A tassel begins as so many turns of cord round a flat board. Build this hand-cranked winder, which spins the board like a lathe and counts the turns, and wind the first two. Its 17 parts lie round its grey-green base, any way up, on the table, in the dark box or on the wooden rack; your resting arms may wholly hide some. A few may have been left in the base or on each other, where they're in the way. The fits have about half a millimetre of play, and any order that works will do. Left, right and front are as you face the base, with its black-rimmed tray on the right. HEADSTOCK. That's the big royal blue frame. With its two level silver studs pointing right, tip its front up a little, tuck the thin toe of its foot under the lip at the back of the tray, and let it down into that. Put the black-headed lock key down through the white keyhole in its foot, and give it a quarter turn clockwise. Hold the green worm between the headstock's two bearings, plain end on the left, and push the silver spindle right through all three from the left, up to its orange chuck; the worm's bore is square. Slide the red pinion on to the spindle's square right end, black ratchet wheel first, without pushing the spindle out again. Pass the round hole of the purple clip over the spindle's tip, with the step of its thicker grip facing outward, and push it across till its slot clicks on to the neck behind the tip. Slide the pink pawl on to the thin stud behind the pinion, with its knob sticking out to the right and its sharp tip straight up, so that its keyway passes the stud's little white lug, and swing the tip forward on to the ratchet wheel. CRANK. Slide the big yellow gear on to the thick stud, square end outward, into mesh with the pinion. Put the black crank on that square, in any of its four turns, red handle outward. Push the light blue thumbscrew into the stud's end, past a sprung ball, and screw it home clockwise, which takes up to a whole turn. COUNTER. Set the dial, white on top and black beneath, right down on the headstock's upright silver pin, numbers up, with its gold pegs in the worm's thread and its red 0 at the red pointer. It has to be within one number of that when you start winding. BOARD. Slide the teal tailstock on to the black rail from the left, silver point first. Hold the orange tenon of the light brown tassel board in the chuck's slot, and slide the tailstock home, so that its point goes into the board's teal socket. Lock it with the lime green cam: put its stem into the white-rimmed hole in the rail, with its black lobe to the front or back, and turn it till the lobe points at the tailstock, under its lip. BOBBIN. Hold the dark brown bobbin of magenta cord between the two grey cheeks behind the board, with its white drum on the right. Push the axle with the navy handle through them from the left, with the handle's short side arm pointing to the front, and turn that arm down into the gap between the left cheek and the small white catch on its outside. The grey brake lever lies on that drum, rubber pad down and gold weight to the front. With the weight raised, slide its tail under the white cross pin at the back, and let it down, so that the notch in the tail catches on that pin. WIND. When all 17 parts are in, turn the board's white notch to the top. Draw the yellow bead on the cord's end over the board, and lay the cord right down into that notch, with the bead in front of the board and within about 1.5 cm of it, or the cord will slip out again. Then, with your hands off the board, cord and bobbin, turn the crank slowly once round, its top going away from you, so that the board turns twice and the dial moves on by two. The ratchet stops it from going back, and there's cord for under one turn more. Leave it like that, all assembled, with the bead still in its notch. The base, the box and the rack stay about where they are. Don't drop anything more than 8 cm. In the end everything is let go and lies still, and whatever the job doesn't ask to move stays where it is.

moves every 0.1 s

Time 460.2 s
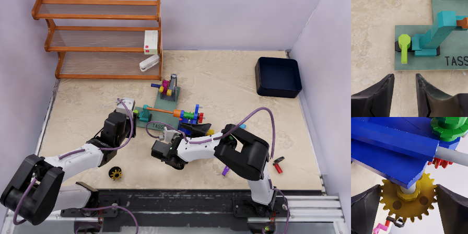C561 R535725355542534584508406534076 L461726367519551584598499479032

R489500501499501498490
R491500501
R494500501
R496501500
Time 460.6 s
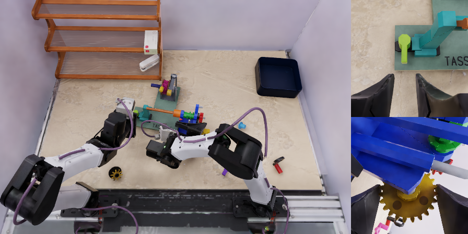C561 R531725356543534584507406534076 L461726367519551584598499479032

R495501501
R493501501499500500490
R493501501
R496501501
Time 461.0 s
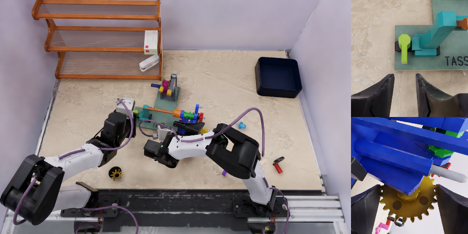C561 R529725356543534584507406535076 L461726367519551584598499479032

R498501500
hold
hold
hold
hold
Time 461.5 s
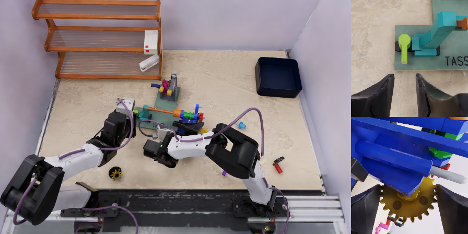C561 R529725356543534584507407535076 L461726367519551584598499479032

R499501500
R499501500499501499490
R497501500
R495501501
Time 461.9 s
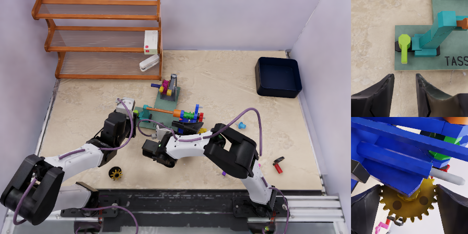C561 R528725357544534583506407535076 L461726367519551584598499479032

R497501501
R498501500
hold
R499502500
R498502501
R498502501
R498502500
R499501500
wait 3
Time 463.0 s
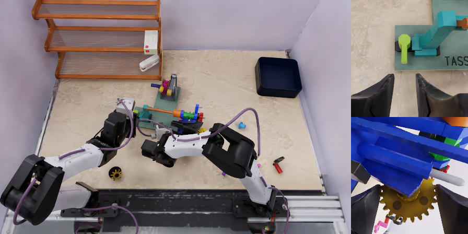C561 R528725357544534583505407536076 L461726367519551584598499479032

R499501500500500501515
R499501500500500501515
R499501500500500501514
hold
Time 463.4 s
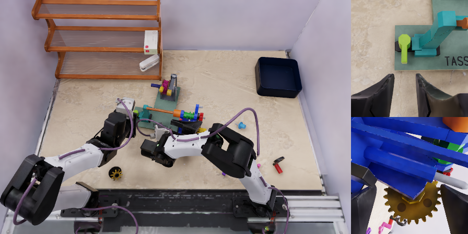C561 R527727357544536583508407536089 L461726367519551584598499479032

R502496500
R503496500
R503496500
R504492492500501497500
R504489486500502496500
R504488486500502496500
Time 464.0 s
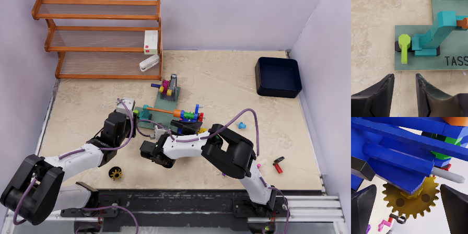C561 R526725355544535583508407536089 L461726367519551584598499479032

R501491486499501496500
R501495488499501496500
R500497489499500496500
R498498489
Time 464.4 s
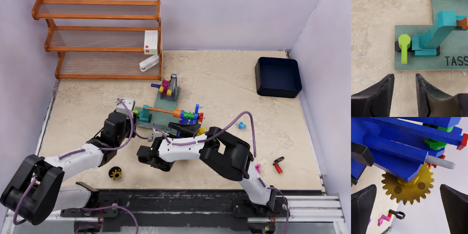C561 R525723352544534583507407535089 L461726367519551584598499479032

R498498490
R498497491499501498500
R498498492
R500498493
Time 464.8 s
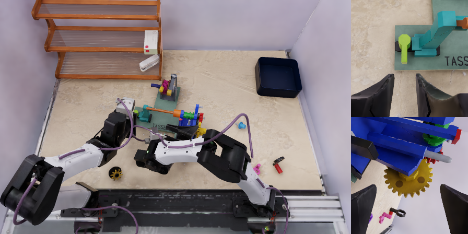C561 R522722350543534583508406534089 L461726367519551584598499479032

R502499494498501498500
R504500496498500497500
R505501497498500497500
R505501498498500497500
R505500498498500497500
R505501498498500497500
R505500498498500497500
